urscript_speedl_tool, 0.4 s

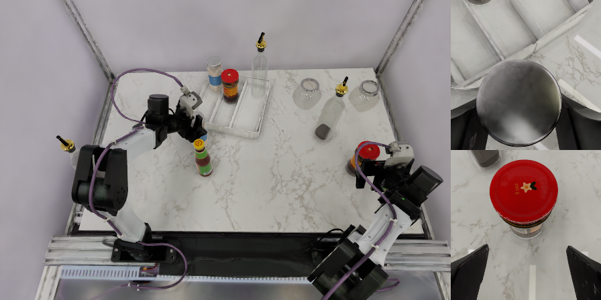R 409 839 394, -2 46 89, 100 0 2, 84. L -137 846 584, 68 51 53, 64 -4 -77, 60. Camera 949, -5 87 50, 100 5 0

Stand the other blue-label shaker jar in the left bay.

speedl(in_tool([0.000, 0.000, 0.000, 0.00, 0.00, 0.00]), a=5) # right
rq_move(1) # right
speedl(in_tool([0.079, -0.001, -0.040, -0.01, 0.01, 0.01]), a=5) # left
rq_move(198) # left
